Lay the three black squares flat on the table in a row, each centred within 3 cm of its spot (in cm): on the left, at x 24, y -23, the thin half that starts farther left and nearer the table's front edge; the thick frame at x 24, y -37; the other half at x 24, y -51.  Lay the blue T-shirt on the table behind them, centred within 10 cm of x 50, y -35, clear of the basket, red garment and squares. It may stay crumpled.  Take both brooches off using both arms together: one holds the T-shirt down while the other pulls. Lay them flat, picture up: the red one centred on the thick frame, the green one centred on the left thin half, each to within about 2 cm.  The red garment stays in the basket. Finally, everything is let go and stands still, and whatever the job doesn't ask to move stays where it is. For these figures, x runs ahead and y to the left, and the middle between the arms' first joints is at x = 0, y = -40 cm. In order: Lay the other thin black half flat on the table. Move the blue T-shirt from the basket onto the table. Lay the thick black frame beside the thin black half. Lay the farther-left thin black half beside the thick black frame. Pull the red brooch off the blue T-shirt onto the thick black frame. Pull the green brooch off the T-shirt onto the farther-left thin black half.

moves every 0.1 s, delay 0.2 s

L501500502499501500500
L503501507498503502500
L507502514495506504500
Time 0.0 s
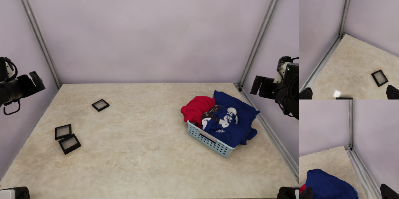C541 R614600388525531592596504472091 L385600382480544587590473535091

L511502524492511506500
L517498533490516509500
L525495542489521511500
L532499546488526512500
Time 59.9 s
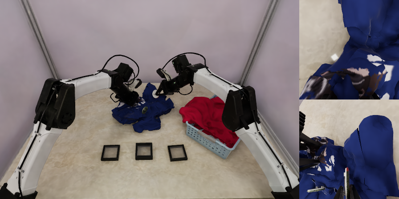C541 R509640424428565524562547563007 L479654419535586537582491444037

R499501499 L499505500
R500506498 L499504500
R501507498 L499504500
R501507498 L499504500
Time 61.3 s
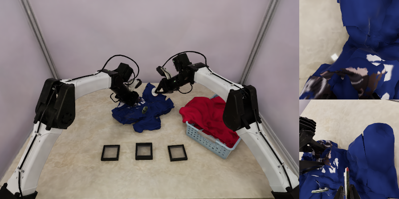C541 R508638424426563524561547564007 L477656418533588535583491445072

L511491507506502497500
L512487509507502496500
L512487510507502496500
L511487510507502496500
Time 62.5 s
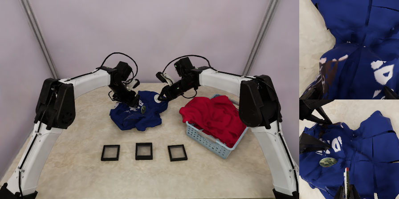C541 R511638408431568523554528579007 L475652416530590531583491445078

R498500486520488492494 L486431483506501495500
R500503482518489492494 L484436481505501496500
R498498476521487491494 L487445487506501495500
R497496472524485491494 L494455495506500495500
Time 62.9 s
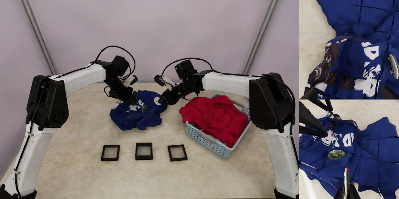C541 R512638403432569527546512588007 L471642411530590531583492445078

R497496468526484489494 L498467498505501495500
R496497468527483489494 L501472500504501496500
R494499470527483489494 L501473500504501496500
R494502471527483488494 L501472500504501495500
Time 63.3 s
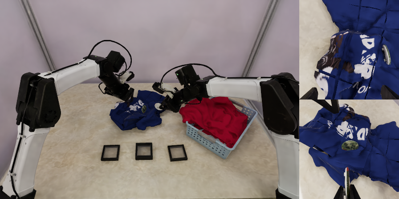C541 R513637392434569530534491594007 L469637410530589533583492445078

R494504472527483488494 L501472501505500495500
R493506472526484488494 L502473502505500495500
R492506472526484488494 L502479502504500497500
R491507473527484488494 L502490502502500498500
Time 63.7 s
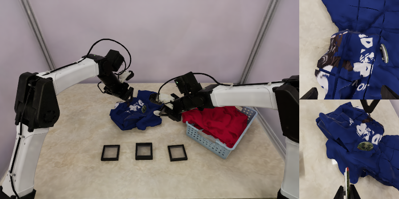C541 R512637381435568534515469594007 L469633409532588534583491444078

R489508474527484488494 L502500502
R488509474527484488494 L501503502
R487510475527485488494 L501503502
R487510475527485488494 L501503502
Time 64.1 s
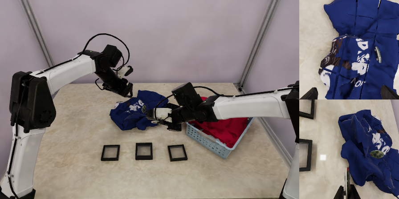C541 R509640371436567537496449586007 L470630409534587536582491444078

R486511476527485489494 L501503502
R485510477527486489494 L501504502
R485510479525487490494 L500505501
R487509482523488491494 L500507501
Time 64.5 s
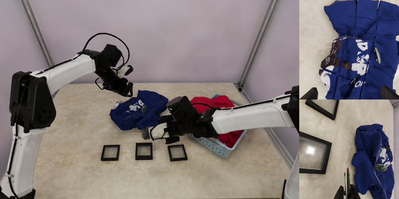C541 R504643361436566540476433571007 L470629410535586537582491444078

R489509486520490492494 L500508500
R495509493515494494494 L500508500
R496511494513496494494 L500507500
R498513493511497494494 L500506500
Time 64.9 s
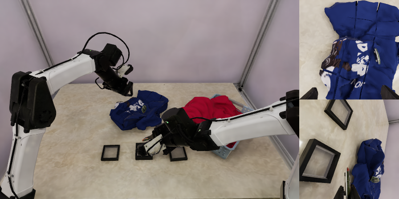C541 R500643355434561544465424554007 L470629410535586537582491444078

R498515492510497494494 L500503500
R498517491508496493494
R498518492508497493494
R498519492508497493494
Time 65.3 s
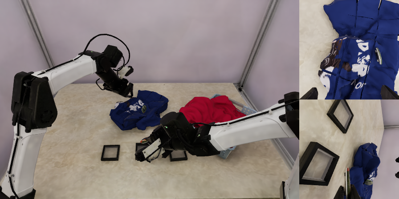C541 R499643353434559546461420546007 L470631410534587536582491444078

R498521491507497493494
R501522494505498494494
R503522497504499494494
R504522499503500495494
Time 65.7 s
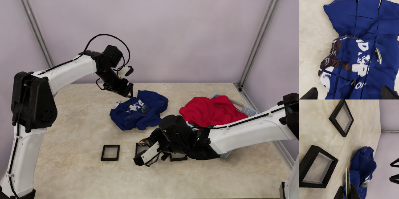C541 R497642351433557547458418540007 L470631410534587536582491444078

R504521499502500495494
R504522498501501495494
R504522498501501495494
R503520498501501495494
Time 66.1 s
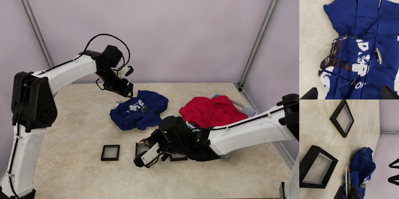C541 R497643351433557548457418538007 L470630410534587536582491444078

R502512498501500497494
hold
R499497501
R499497501
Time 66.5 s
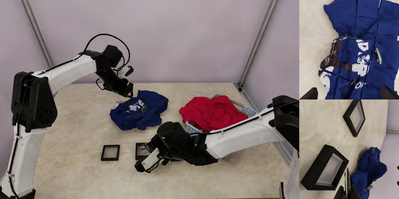C541 R498649350436560548453420538007 L470630410534587536582491444078

R500498500
hold
hold
R498512505 L513503493498495497460
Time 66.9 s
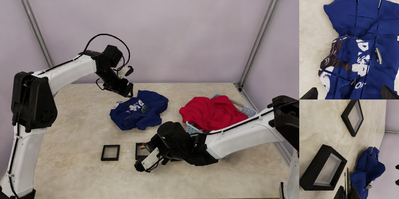C541 R498648350436559549454419537007 L470630410534587536582491444078

R497522509 L523506488496491495460
R496530511 L529508485495489494462
R498526509 L527508486496492495487
R499512507 L524511487496493496492
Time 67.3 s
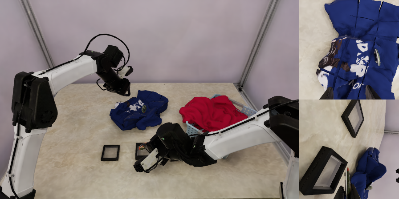C541 R497653351436559549453419537007 L473630409534587536586487450034

R498499506 L517513490496492497500
R498496505 L515514491496492497500
R499498504 L515516490496493498500
R500499504 L515515490497495498500
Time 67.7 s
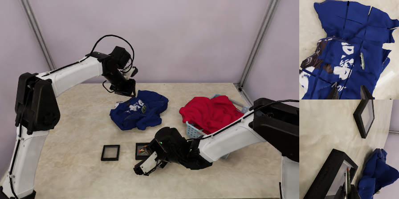C541 R497656352436559549453420537007 L479630406536586537588482456026

R500500504 L513515492497496499500
R499500502 L511515493497496499500
L511514493497496499500
L511514493498496499500
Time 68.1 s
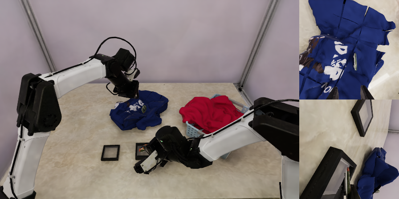C541 R497656353436559549454419537007 L483631404536586536590479461026

L510513494498498499500
L507513495
L504512496
L503513496
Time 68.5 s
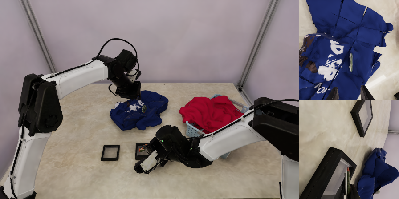C541 R497656353436559549454419537007 L485632403537586537590477464026

L503513496
L503513496
L503511496
L503506497
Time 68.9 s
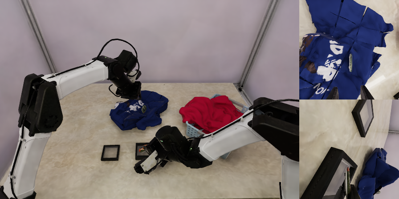C541 R497656353436559549454420537007 L485633403536586536591476465026

L502502499
hold
hold
hold
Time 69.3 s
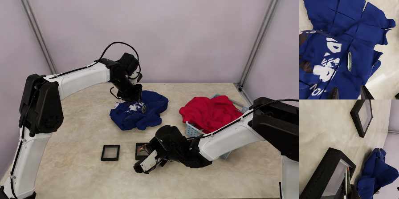C541 R497656353436559549454419537007 L486635402536586535590477464026

hold
R501500500500500500516
R501500500499500500516
R501500500500500500514
hold
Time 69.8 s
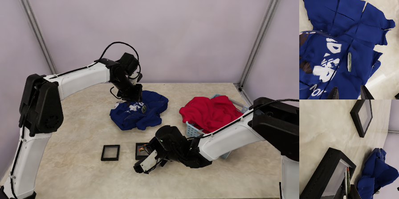C541 R497656353436559549454419537021 L486635402536586535590477464026

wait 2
R508489493 L503510502500500501500
R516478487 L507520505501500502500
R524467481 L511530507501500503500
R521467483 L511526505
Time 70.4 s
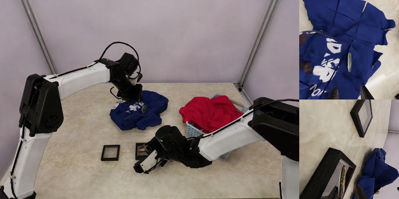C541 R498656352436559549454420537022 L486636403536586536591477464026

R515462491498502501500 L512525504
R513466498496504500500 L511520504
R514476500494504498500 L510515506503501499500
R515477508490509504500 L512517505
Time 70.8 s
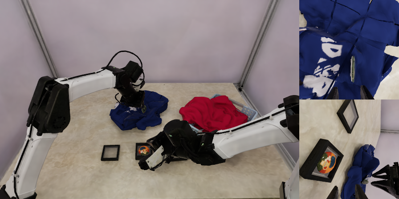C541 R502644350435558549455418537022 L488646403533588534591480464026

R517482514486514508500 L514519503
R523491520482518510500 L513513501
R523494521480519512500 L510507500
R522492521479519513500 L507500501
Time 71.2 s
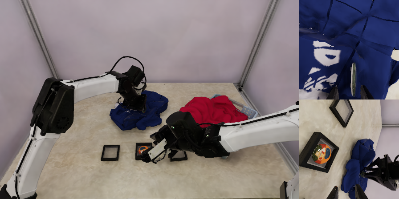C541 R506640354438560550462421548022 L490652404533588535591480463026

R521490521480519515500 L504497502
R519488521480519516500 L503497501
R519488520480519516500 L503497501
R517489520479519516500 L503498501
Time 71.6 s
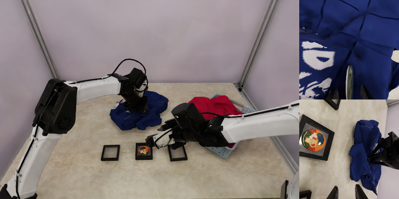C541 R513640362441563551481428567022 L491652404534587535591480463026

R515489521480519516500 L502498500
R513491521479519515500 L502498500
R513495520479519515500
R511500521478519514500
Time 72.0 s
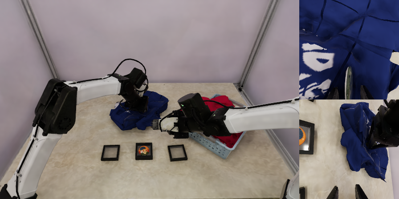C541 R518638370443564551504440580022 L492652405534587536591480463026

R510506520477519513500
R508510521476518512500
R506509521476518513500
R504507521476519513500
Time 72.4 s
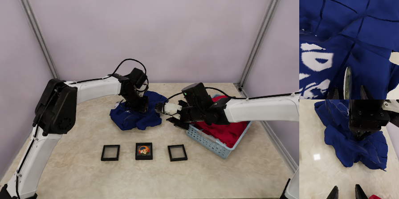C541 R520636379444565551526456586022 L492652404534587536591480463026

R503507521476519513500
R501507521476519513500
R500508522476519513500
R499509522476519513500
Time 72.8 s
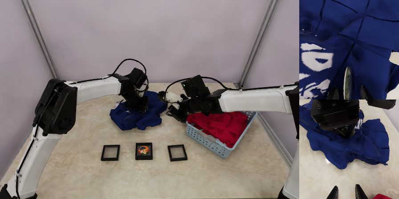C541 R521636388444567549546477586022 L492652404534587536591480463026

R497509522476519513500
R496509522475519513500
R496509522475519513500
R496509522475520513500
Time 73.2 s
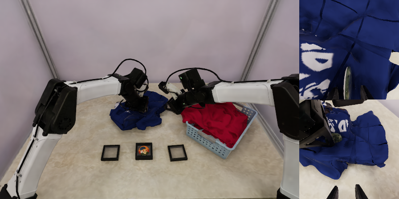C541 R519637398444569546562498578022 L492652404534587536591480463026

R497510521475520512500
R497510519476519511500
R498510516478517510500
R499510511480514509500
